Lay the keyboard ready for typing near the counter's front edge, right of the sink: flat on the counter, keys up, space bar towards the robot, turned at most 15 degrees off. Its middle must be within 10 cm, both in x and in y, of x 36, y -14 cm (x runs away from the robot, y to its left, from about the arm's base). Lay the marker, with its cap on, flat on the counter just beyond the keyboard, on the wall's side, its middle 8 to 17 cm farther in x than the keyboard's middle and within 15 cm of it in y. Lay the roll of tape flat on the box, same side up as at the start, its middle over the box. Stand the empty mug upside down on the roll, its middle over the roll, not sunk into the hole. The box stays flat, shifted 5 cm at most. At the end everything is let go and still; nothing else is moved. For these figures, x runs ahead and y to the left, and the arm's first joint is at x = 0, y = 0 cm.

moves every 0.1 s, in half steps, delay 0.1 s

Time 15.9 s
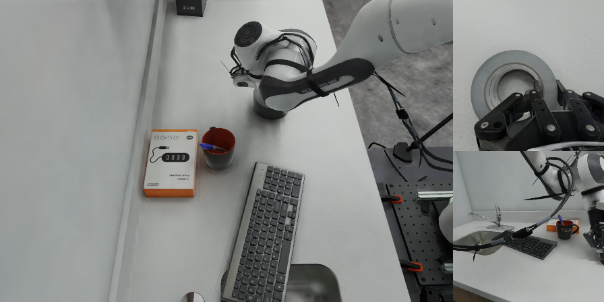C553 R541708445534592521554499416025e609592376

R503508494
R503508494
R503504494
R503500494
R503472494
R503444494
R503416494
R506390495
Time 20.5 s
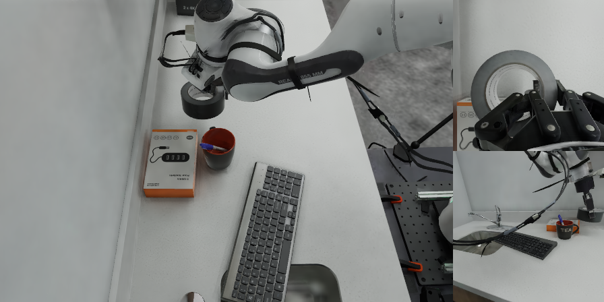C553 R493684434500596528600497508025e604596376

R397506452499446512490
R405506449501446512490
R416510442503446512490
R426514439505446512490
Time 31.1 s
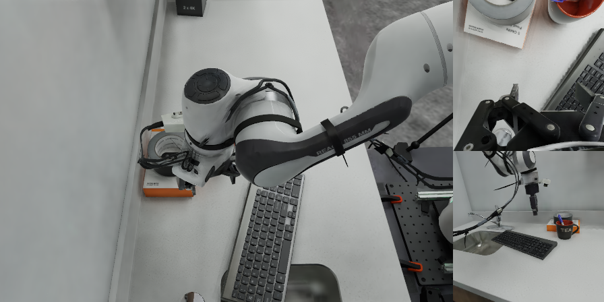C553 R492685362500600508596497529083e609590362

R532512441497538490500
R529526443497538488500
R529540443499540486500
R523546450499536486500
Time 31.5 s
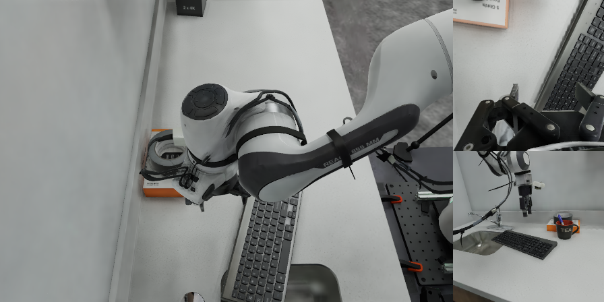C553 R499687351508600503599491513083e609591360

R521558448501538486500
R517560450501538486500
R516556452501536488500
R507540469501528492500
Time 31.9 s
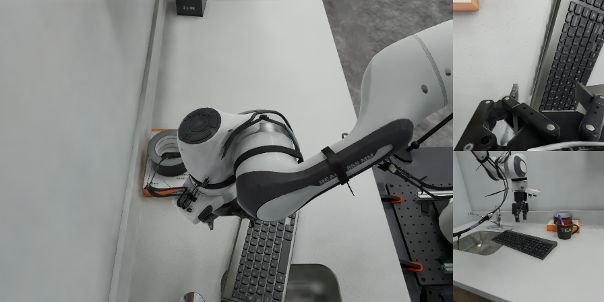C553 R504695342517599498599483498083e606593358

R504532476503524494500
R502528480503522494500
R502526480503522494500
R500524482503520494500
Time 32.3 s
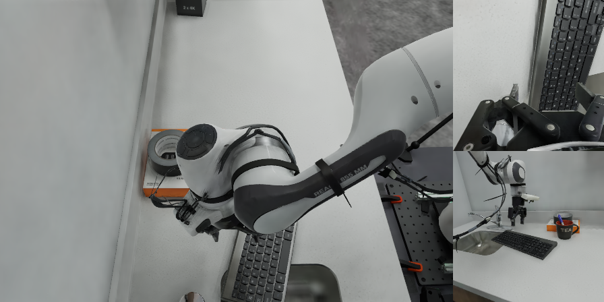C553 R506700337521598495597479489083e604595357

R496522484504518496500
R495520488506516495500
R493518489506516497500
R493516489506514497500
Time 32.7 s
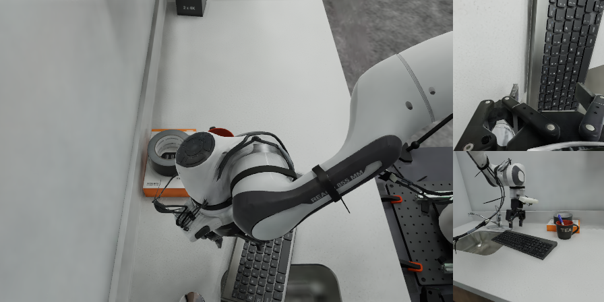C553 R508703335524597493596476484083e603596356

R493516489504514498500
R491514493504512498500
R490510497506510499500
R488506501506510499500
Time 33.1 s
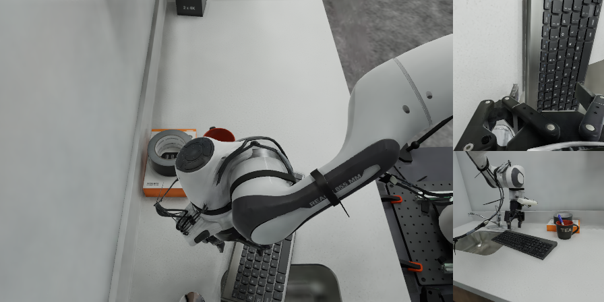C553 R509705333525596492595474481083e603596356

R486504501506508499500
R486504503506508499500
R486504503506508501500
R486504503506506501500
